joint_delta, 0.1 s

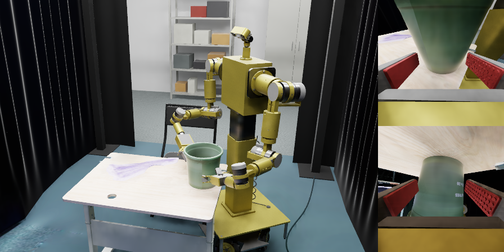R joints -90 97 -123 95 53 -68 -76, 342 48 83, -4 91 -41, -99 -10 -12, 83. L joints -95 -87 65 -89 -71 115 93, 334 289 98, 1 -94 -34, -100 -2 0, 83. Camera 978 1745 959, -32 -88 -34, -94 34 0

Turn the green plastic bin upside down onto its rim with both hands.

R481510495486519538530500
